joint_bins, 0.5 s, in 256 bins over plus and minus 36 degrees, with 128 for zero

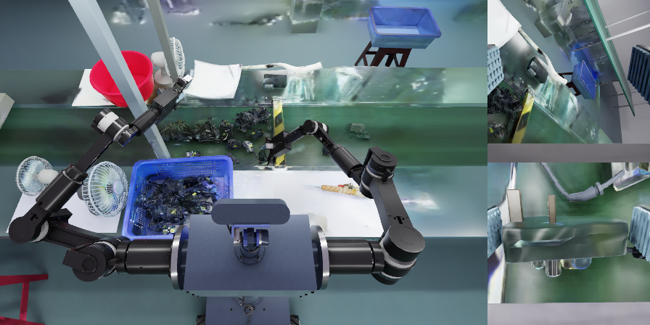R joints -19 85 -24 117 60 -89, 587 -75 25, 7 54 -84, 99 4 11, 81. L joints -23 17 -113 106 -40 81, 623 234 496, 88 -35 -30, 11 -47 87, 82. Camera -140 7 1266, 49 1 -87, 0 -100 -1

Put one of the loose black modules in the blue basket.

128 129 130 128 128 127 227 128 128 128 128 128 128 255
